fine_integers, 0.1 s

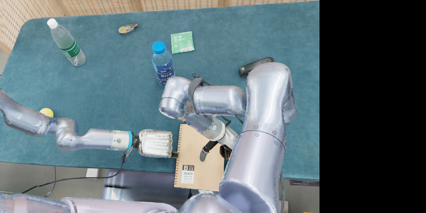R 233 -211 53, -17 55 -82, 27 -77 -58, 82, tips -26 80 127, -36 155 133, -33 84 76, -47 88 63, -61 83 52. L 249 -34 18, 0 10 -99, -3 -99 -10, 82, tips 4 83 130, 18 154 144, 24 80 83, 42 84 81, 55 82 65. Camera 3 -198 858, 43 19 -88, 10 -98 -16
23286,-21097,5348,-24975,-4118,1041,8157,-2570,8043,12723,-3599,15504,13270,-3335,8372,7582,-4723,8839,6282,-6052,8264,5177,24927,-3427,1831,-30397,449,35,8189,448,8264,12958,1846,15362,14382,2400,8000,8270,4191,8386,8063,5516,8223,6530

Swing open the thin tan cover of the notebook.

23272,-21099,6252,-24469,-4137,825,8023,-2575,8016,12736,-3598,15510,13268,-3335,8372,7582,-4723,8840,6280,-6052,8264,5178,24911,-3439,1834,-30408,436,41,8004,452,8233,12977,1837,15425,14371,2400,8000,8270,4191,8386,8063,5516,8223,6529
